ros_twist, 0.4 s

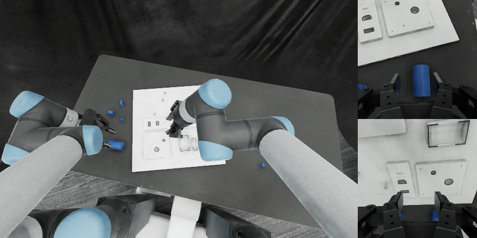R 365 101 123, -4 44 -90, -99 -16 -4, 46. L 284 330 79, 0 -50 -86, -100 0 0, 46. Camera 143 26 758, 37 7 -93, 18 -98 0

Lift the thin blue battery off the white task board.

right_twist: {linear: {x: 0.024, y: -0.088, z: -0.055}, angular: {x: -0.23, y: -0.07, z: 0.75}}
right_gripper: {position: 0.046}
left_twist: {linear: {x: 0.000, y: 0.001, z: -0.001}, angular: {x: 0.00, y: 0.00, z: 0.00}}
left_gripper: {position: 0.046}
